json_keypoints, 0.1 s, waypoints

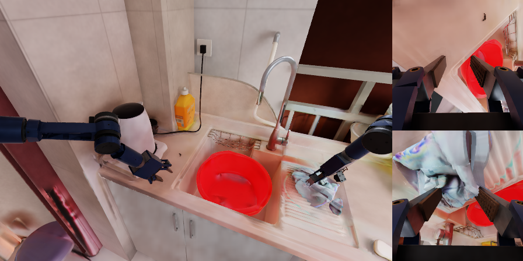R 506 -468 273, 26 12 -96, -41 91 0, 58. L 531 131 278, 44 -31 -84, 44 -75 50, 43. Base. Camera 15 -1 868, 81 1 -58, 0 -100 -1
{"right": {"points": [475.0, -482.4, 387.8, 521.6, -503.9, 272.6, 489.6, -433.1, 272.6]}, "left": {"points": [478.6, 168.6, 379.5, 544.8, 107.6, 294.0, 517.0, 154.8, 262.3]}, "base": [0.0, 0.0, 0.000]}

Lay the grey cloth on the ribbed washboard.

{"right": {"points": [473.6, -483.2, 389.8, 520.5, -504.7, 274.4, 486.7, -432.3, 274.8]}, "left": {"points": [478.5, 169.2, 378.6, 545.3, 107.2, 293.9, 516.8, 155.7, 261.0]}, "base": [0.0, 0.0, 0.001]}
